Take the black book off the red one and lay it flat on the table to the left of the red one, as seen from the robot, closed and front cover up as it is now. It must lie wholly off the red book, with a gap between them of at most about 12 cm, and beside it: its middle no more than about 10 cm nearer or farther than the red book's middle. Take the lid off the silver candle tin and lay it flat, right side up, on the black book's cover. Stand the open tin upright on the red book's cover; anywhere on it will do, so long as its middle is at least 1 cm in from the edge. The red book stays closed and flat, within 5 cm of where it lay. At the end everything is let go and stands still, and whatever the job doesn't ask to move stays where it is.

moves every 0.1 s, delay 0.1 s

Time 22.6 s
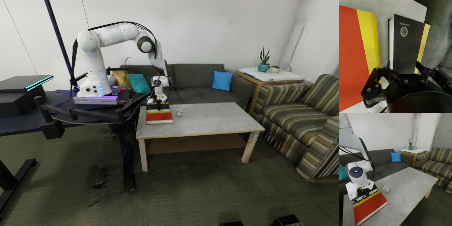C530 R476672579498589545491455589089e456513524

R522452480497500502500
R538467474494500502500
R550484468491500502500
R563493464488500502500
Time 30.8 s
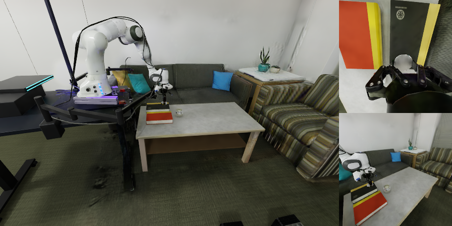C530 R485668586498600499488501599064e427511559

R489524508500503497490
R505525500501503497490
R513526498501503497490
R515520502502503497490
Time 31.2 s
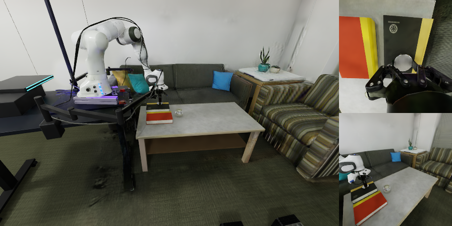C530 R476672589498600498488502599064e422512562

R515515505502503497490
R514510507502503497490
R513508507502503497490
R512507507502503497490
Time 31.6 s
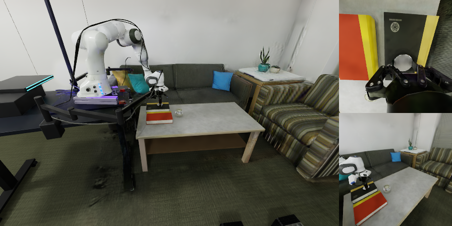C530 R477675588498600497488502599064e423515562

R512507506502503497490
R511507504502502498490
R508506502
R506504500
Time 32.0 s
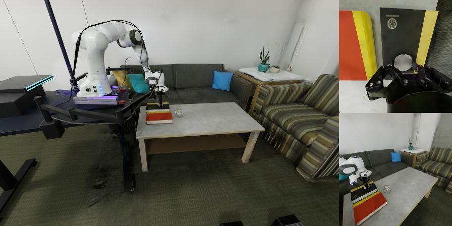C530 R479676589500600499490501600064e423517562

R503501500
hold
R500498500
R499498499
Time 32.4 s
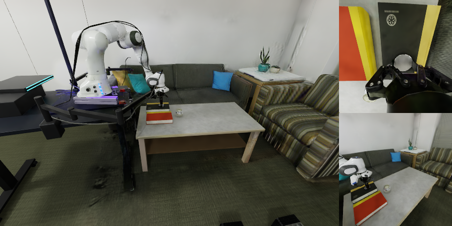C530 R480677590500600500491500600064e423519562

R499498499
R499498499
R499498499
R499498499
R499498499
R498498499
R498498499
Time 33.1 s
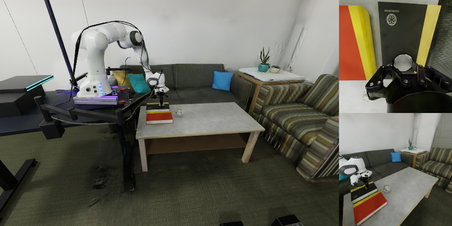C530 R480677590500600500490500600064e423519562

R498498499
R498498499
R498498499
R498498499
R498498499
R499498500
R499498500
R499498500
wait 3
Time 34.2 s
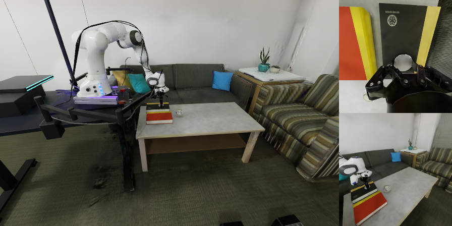C530 R480677589500600500490500600064e423518562

hold
hold
R500501500500500500525
R500500501500500500525
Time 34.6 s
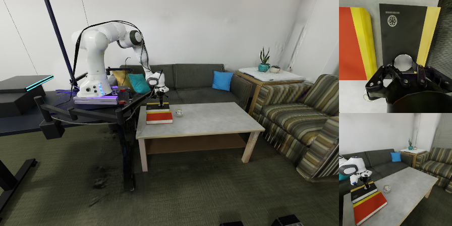C530 R480677589500600500490500600064e423518562

R500500501500500500525
R500500501500500500518
R501483500500500500509
R502466499
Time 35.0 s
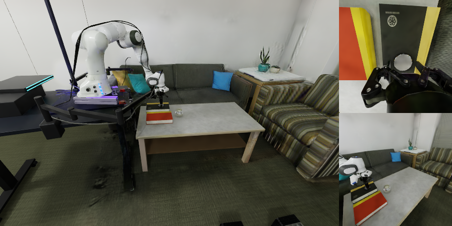C530 R480676589500600500490500600088e423517562

R522459485
R540458472
R557471457
R566484449
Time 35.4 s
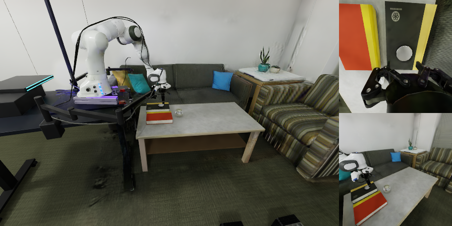C530 R488666586503600499490501599089e425511560

R571495446
R574502448
R576505453
R578509455
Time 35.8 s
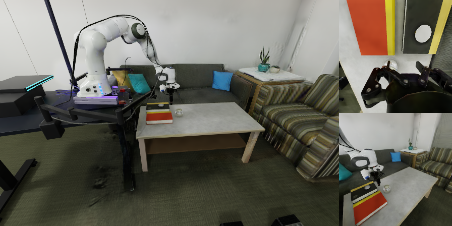C530 R508661569501600500492500600089e435509552

R556513471
R534516486
R515517499
R506515505498497500500
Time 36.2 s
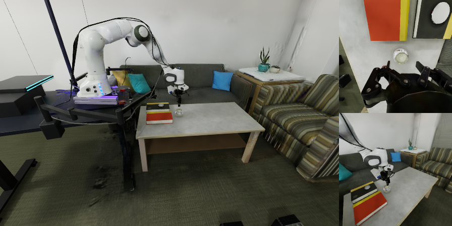C530 R524660559500600501493499600089e444513544

R503513505498498500500
R504511503
R504509501e504510495
R504506499e504506494
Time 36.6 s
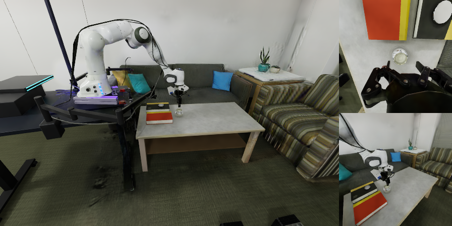C530 R524663560500600500490500599089e444516544

R504503499
R503500500
R501498501
R499498502
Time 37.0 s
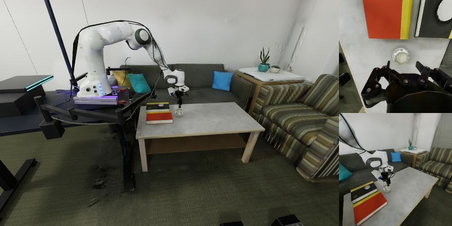C530 R526664560500600498490502600089e444518544

R498498502
R498498501
R498498501
R499497500
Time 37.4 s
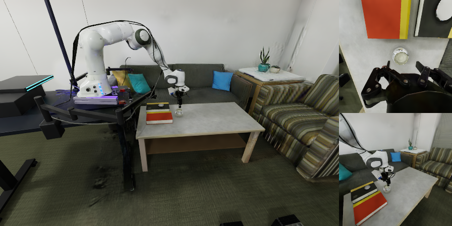C530 R526665560500600499491501600089e445518543

R499497499
R499497499
R499497499
R499498499
R498498498
R498499498
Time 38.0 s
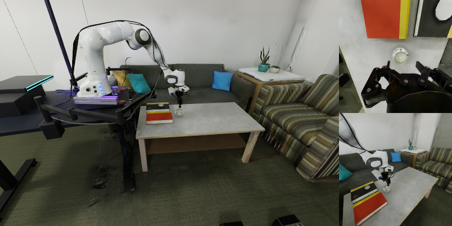C530 R526664560500600500491500600089e445517543

R498499498
hold
hold
hold
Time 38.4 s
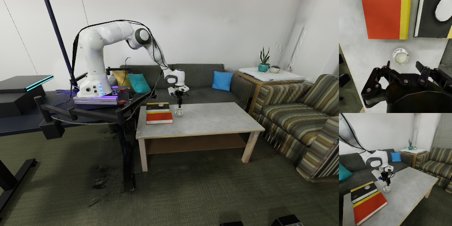C530 R525664560500600499491501600089e445517543

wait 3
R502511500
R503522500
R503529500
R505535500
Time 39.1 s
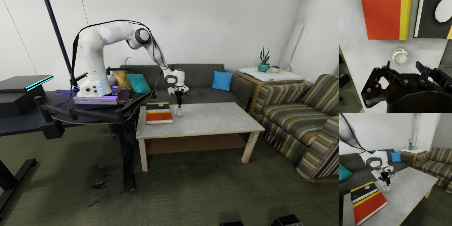C530 R524665560499600499491501600089e445517543

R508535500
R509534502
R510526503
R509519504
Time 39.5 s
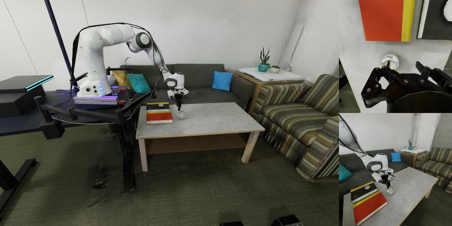C530 R524672559499600499490501600089e445523542

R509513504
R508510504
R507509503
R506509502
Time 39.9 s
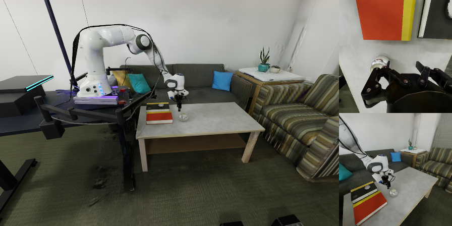C530 R524674559499600499490501600089e445526541

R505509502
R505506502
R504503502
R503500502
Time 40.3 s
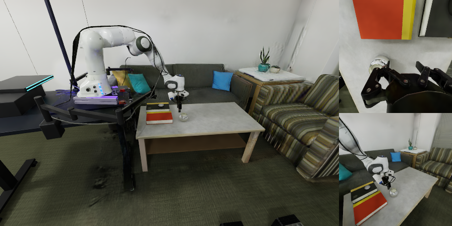C530 R525676560500600499491501600089e445529541

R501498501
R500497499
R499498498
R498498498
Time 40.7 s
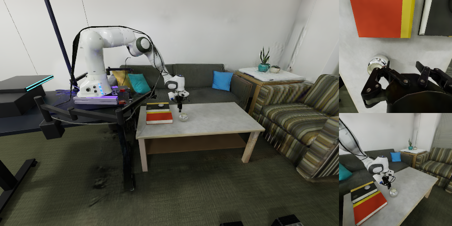C530 R526676560501600500491500600089e445530540

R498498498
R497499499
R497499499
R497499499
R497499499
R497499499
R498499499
